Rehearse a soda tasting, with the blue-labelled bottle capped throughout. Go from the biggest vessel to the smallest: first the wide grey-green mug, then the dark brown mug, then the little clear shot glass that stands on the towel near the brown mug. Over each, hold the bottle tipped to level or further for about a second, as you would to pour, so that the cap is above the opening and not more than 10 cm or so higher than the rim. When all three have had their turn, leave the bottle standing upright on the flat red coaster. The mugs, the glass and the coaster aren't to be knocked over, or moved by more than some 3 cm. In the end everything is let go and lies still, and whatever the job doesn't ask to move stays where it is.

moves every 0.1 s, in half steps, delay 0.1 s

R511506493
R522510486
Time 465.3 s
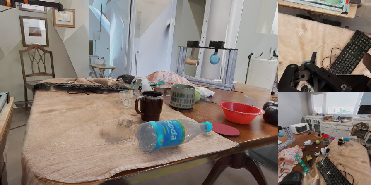C513 R421458441482597482437502578089e361388358

R551526469499500502500
R582540452499500504500
R614556434498502506500
R632568425498502506500
R640574419496500505500
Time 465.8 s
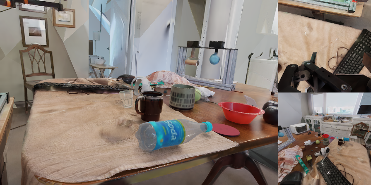C513 R432463434479596481438502579089e364388360

R640576419496500505500
R639574421496500505500
R639574421496500505500
R639570421498498506500
R643568422498498506500
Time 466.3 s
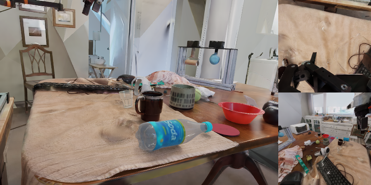C513 R457478417475595480440502580089e377386366

R645568423496498505500
R648568422496500505500
R649570423496500505500
R649572423495498507500
R650574421495498507500
